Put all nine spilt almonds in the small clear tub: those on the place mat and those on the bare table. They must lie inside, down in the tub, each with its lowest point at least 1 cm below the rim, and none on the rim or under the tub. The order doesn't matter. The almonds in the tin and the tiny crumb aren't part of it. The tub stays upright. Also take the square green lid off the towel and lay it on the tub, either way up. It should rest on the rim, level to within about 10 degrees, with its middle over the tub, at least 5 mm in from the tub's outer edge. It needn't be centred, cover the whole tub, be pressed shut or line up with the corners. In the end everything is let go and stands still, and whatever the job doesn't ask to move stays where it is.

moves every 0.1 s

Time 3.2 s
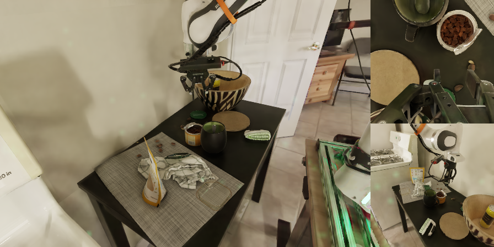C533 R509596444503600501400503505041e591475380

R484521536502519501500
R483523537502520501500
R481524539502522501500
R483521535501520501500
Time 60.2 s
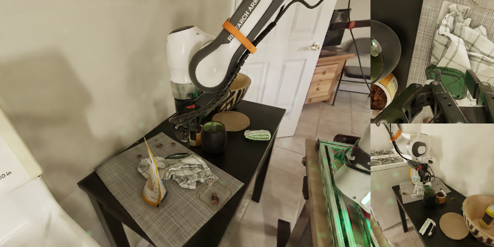C533 R498611391503600497445499416039e588474369

R477511532500489498500
R474513537500488498500
R480511531500490498500
R479513532500490497500
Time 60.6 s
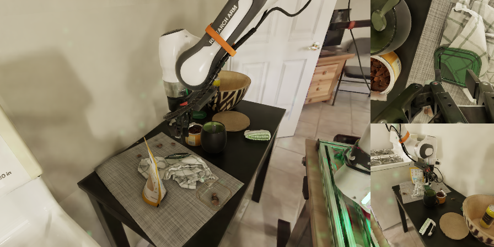C533 R492614401504600496453498412039e581479374

R478514534501489497500
R475515538501488497500
R479512530501490497500
R479516532501490497500
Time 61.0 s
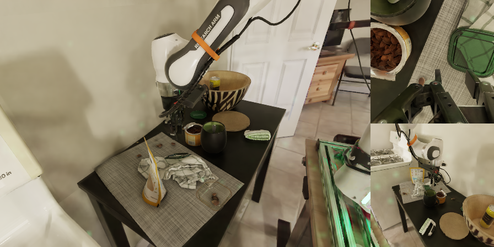C533 R487618410506600496462499408039e575485379

R479518533501489497500
R479519535501489497500
R482517531501491498500
R487520524501493498500
